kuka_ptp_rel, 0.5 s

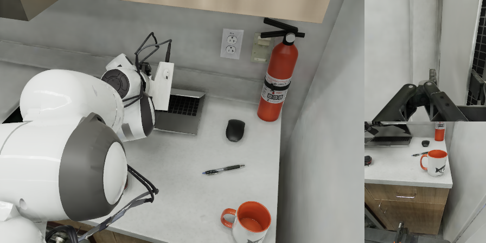R joints 23 28 -12 -111 -11 191 -70, 781 186 161, 79 14 -60, -60 -5 -80, 44. Camera 68 -158 764, 68 21 -70, 30 -95 0

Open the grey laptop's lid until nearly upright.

PTP_REL {A1 -1.45, A2 6.87, A3 0.16, A4 17.10, A5 -0.22, A6 -5.71, A7 0.65}
GRIP(44.9)
